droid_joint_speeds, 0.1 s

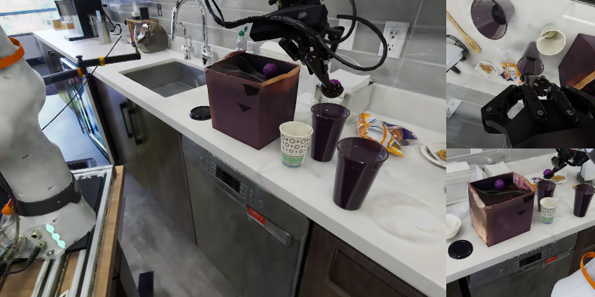R joints 5 -4 -6 -124 11 148 -49, 635 10 285, 45 10 -89, -59 78 -21, 27. Camera 300 -537 478, 16 82 -55, 97 -22 -4

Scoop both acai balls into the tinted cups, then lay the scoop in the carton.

[0.00, 0.00, 0.00, -0.01, 0.00, 0.00, 0.01, 1.00]
